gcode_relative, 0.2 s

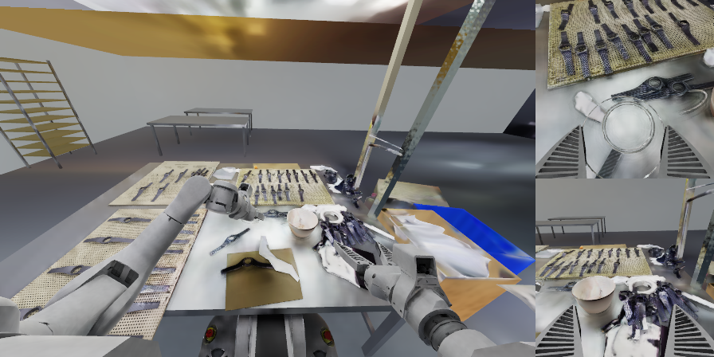R 213 -255 201, 93 1 -36, 0 -100 -2, 119. L 457 91 87, 62 -17 -77, -27 -96 -1, 104. Base. Camera -120 25 613, 87 -1 -49, 1 -100 3

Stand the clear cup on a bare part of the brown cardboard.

T2 G91 G1 X0.5 Y-0.4 Z1.0 A-0.2 B0.0 C0.1 S101.2
